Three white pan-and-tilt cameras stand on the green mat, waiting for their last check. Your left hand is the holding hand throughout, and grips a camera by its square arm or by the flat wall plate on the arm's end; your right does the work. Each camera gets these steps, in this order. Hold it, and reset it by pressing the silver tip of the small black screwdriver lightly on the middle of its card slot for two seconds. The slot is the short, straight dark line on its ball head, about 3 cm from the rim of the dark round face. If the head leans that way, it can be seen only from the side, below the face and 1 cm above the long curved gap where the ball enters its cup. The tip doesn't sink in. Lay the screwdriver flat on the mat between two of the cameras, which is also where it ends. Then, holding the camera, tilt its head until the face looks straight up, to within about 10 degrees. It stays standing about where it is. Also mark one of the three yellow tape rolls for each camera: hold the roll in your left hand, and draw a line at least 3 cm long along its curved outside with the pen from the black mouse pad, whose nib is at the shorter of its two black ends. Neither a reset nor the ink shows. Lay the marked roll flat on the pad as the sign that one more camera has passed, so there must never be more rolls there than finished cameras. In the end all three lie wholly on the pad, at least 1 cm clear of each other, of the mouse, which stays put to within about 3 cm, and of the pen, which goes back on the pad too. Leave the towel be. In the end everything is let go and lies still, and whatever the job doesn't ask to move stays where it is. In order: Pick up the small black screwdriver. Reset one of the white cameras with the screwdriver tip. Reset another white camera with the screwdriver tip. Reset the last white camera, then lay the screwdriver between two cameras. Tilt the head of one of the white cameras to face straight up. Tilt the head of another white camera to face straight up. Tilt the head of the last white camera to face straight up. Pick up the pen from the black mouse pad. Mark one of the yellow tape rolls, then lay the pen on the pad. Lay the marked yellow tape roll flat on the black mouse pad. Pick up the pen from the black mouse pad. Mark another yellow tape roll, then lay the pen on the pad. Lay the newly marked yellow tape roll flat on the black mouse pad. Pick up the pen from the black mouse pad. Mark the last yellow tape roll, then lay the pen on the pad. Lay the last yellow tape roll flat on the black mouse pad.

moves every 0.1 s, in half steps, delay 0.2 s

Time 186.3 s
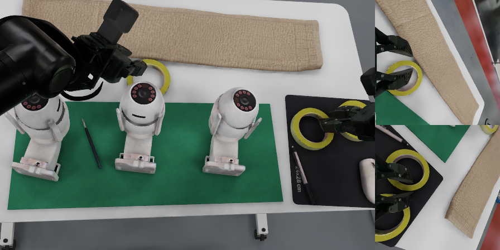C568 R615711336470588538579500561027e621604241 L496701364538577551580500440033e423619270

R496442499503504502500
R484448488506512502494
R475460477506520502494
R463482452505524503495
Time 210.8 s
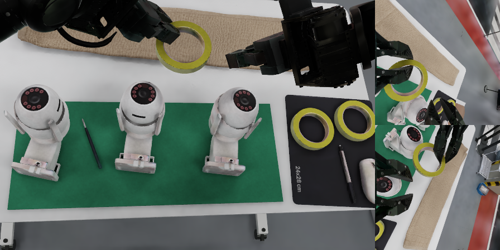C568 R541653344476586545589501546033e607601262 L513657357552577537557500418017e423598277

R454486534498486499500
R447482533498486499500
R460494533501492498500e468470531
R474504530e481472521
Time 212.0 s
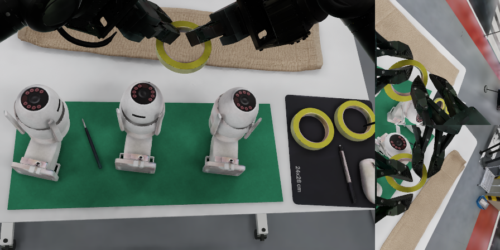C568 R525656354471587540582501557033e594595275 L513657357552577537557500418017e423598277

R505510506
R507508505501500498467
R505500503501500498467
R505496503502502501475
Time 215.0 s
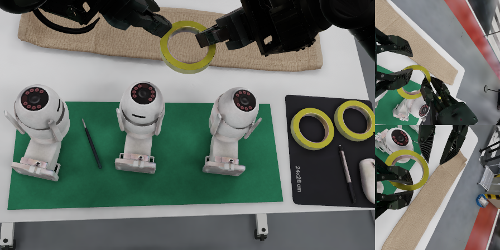C568 R532656352472586542584501555016e600595271 L506648355552577536557500418033e418593277

R569496468499508504490 L481488499
R545498481500506503490 L488494499
R545500478499506502490 L488492499
R552498471499506502490 L487492498
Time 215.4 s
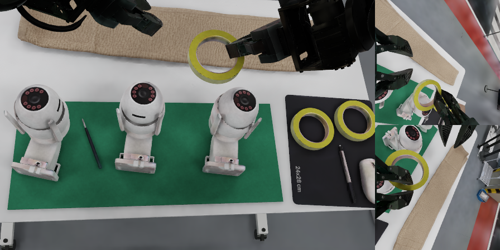C568 R545655347473586544587502550016e610594262 L503646355552577536557500418033e415593275

R572498468499510502490 L482490502
R546500476499506502490 L487492501
R547504475499508502490 L486492500
R554506469499512502490 L482494497
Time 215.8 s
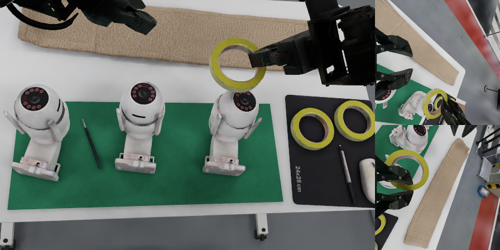C568 R555655342474586544589503546016e616593253 L500645355552577536557500418033e413592275

R570510464499516502490 L478494499
R546508474499510502490 L484494501
R547512472498510499490 L484494501
R550514467497514500490 L481494499e486508492
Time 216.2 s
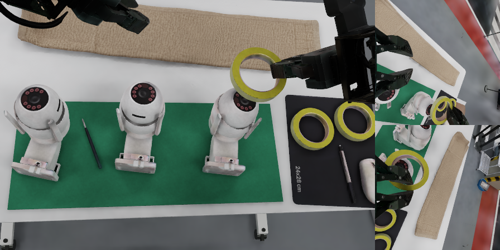C568 R566656337477586547592504538016e622591244 L497644355552577536557500418033e410592274

R567520461497520500490 L477496498e484508491
R547516472498514499490 L487496498
R545524468497510498490 L484496498
R548528463497512500490 L481496499
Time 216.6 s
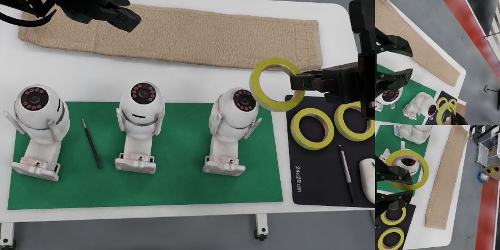C568 R576658332482586549596504528016e626588235 L493644354552577536557500418033e408592272

R563536456497516498490 L476494500
R540526467497510498490 L486496500
R535532468 L486496500
R539540466500504500490 L484496498
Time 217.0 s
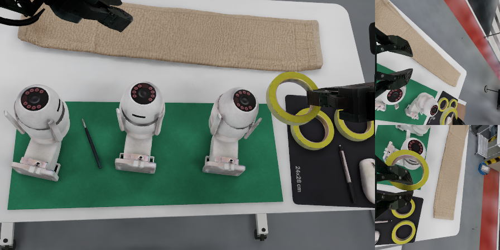C568 R585662326487586549598503520016e628585226 L489643354552577536557500418033e405592271

R554552455497508498490 L478496499
R533538464496504499490 L487498501
R530538468 L488498499
R533546467498502499490 L487498498
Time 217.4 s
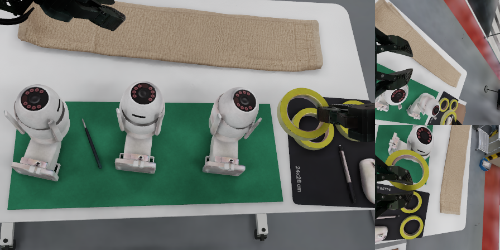C568 R593669321489586549599503517016e629582220 L486643354552577536557500418033e403591270

R545558454495504497490 L481498499
R527542465 L488498499
R529542466 L488498499
R534546465 L487496498
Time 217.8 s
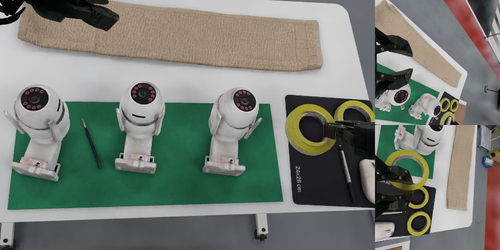C568 R600677315490587549599502516016e630580216 L484643353552577536557500418033e401591269

R546558452497502498490 L481496499
R534542465 L487498501
R531542466 L490498500
R536548467498502499490 L488498499
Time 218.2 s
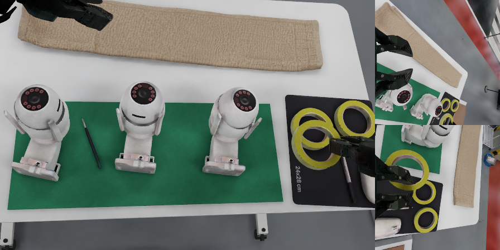C568 R606685309491587549599502515016e630578213 L481642353552577536557500418033e400591268

R545560454497504498490 L484496498
R527540465 L488498499
R525544471 L493498500
R523548477498500499490 L496500499
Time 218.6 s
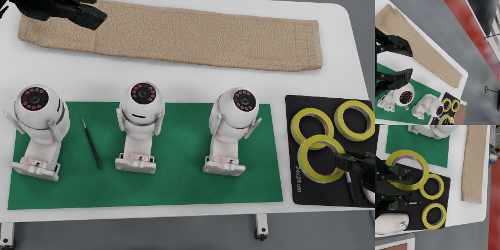C568 R613694304492587549599501514016e630579212 L479642353552577536557500418033e398591267

R522554469 L493498500
R511536478 L496498499
R506530487 L496498499
R503530492 L496500499
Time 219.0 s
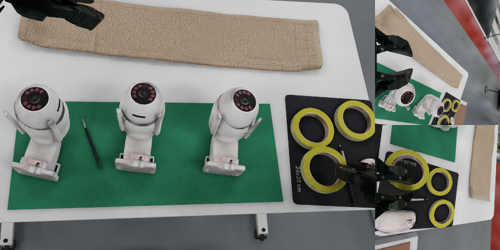C568 R617701301493587549599500514016e630581213 L478642352552577536557500418033e398590266

R503530490 L496500499
R501526488 L497500500
R501522491498502499490 L497500500
R500518493
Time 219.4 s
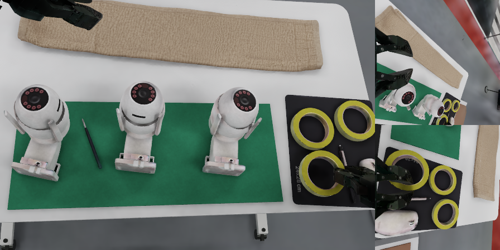C568 R618707300493587549599500514016e630583215 L477642352552577536557500418033e397590266

R499516494 L496498499
R500518493 L494498498
R499518494 L493498500
R500514493 L496498499
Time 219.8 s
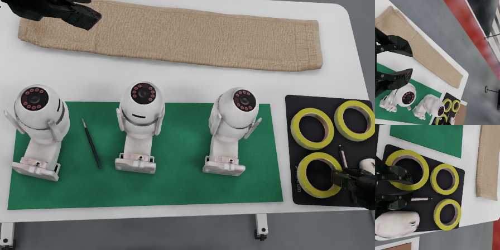C568 R618709300494587549599500513016e630584216 L476642352552577536557500418033e397590265

R499508494
R500506493
R501504496
R501504496
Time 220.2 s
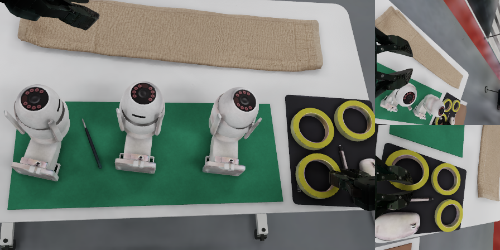C568 R618710300494587549599500513016e630585216 L476642352552577536557500418033e396590265

R501504496
R499502494
R501502496
R501502496
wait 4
R501500496
R502500494
R502500494
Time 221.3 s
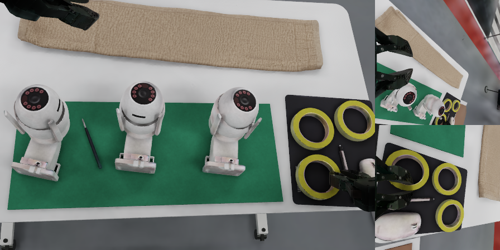C568 R618711299494587549599500513016e630585216 L476642352552577536557500418033e396590265

R501500496500500500514
R500498497500500500513
R498486499500500500511
R499474502500500500505
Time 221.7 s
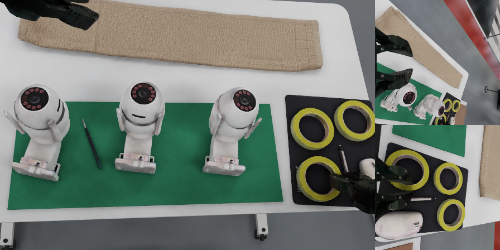C568 R618711298494587549599500513023e630584215 L476642352552577536557500418033e396590265

R502448504504500501500
R500430503506498502500
R508420481515498503500
R512416469524496505500
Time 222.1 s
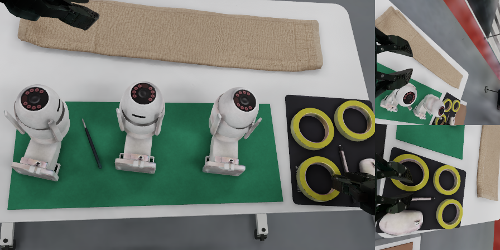C568 R618703296493587549599500514028e629578210 L476642352552577536557500418033e396590265

R523430440525496503500
R524438431527496504500
R519458438519498504540
R516474453513500502540
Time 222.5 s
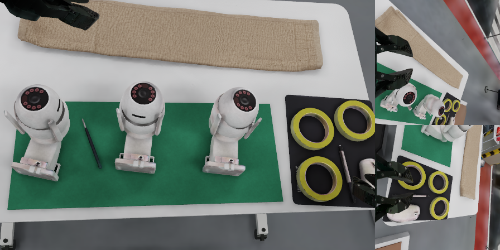C568 R620686289487575565598501518028e627568199 L476642352552577536557500418033e396590265

R504486481507500500540e496488495
R505498493503500500525e499494504
R499500502502500501514
R499500502500500500506
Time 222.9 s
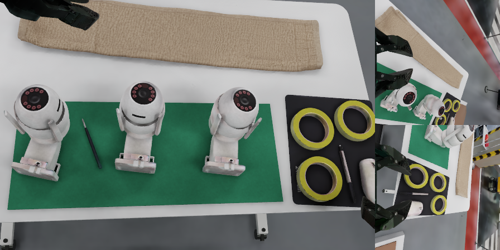C568 R623683283487571569598500519076e625563194 L476642352552577536557500418033e396590265

hold
R499498504
R500498503
hold
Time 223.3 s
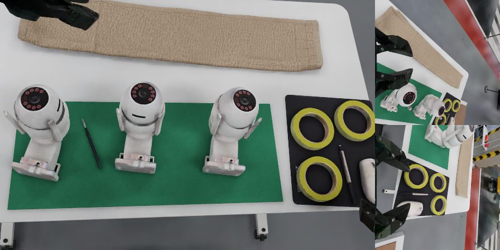C568 R622683283487571569598500519080e625563195 L476642352552577536557500418033e396590265

hold
hold
hold
hold
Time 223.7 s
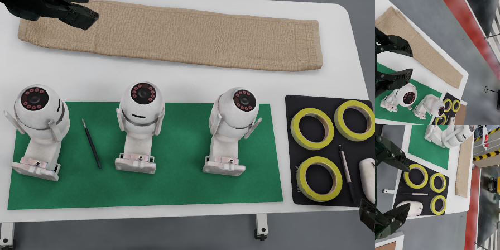C568 R623683283487571569598500519080e625563195 L476642352552577536557500418033e396590265

hold
hold
hold
hold
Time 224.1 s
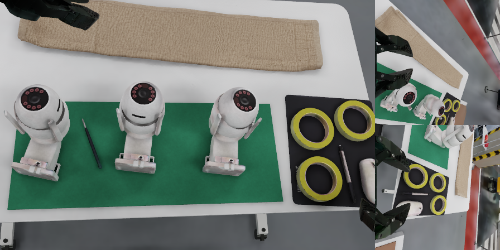C568 R622683283487571569598500519080e625563195 L476642352552577536557500418033e396590265

hold
hold
hold
hold
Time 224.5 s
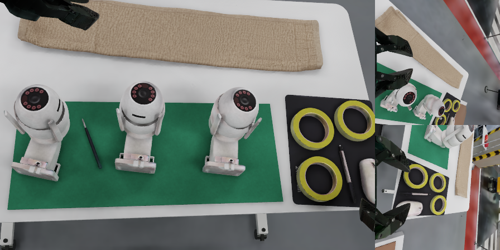C568 R622683283487571569598500519080e625563195 L476642352552577536557500418033e396590265

done
